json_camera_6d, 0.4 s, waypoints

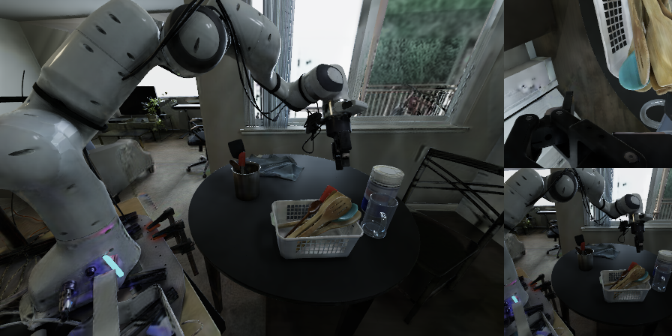R 293 2 593, 3 99 -14, 25 13 96, 87. Camera 577, -3 -89 -46
{"arm": {"position": [0.293, 0.002, 0.593], "rotation": [-0.967, 0.067, 0.247, 0.254, 0.132, 0.958], "gripper": 0.087}}

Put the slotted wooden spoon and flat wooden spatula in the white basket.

{"arm": {"position": [0.295, 0.000, 0.592], "rotation": [-0.967, 0.079, 0.244, 0.252, 0.127, 0.959], "gripper": 0.087}}
